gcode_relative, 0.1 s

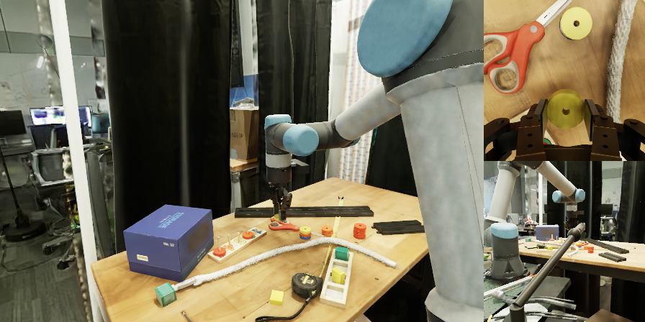R 575 -131 97, -1 0 -100, -88 48 1, 33. Camera 79 500 466, 70 -67 -24, -70 -71 -5

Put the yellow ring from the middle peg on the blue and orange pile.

G91 G1 X-2.1 Y-3.3 Z-0.6 A0.0 B0.0 C0.0 S15.3
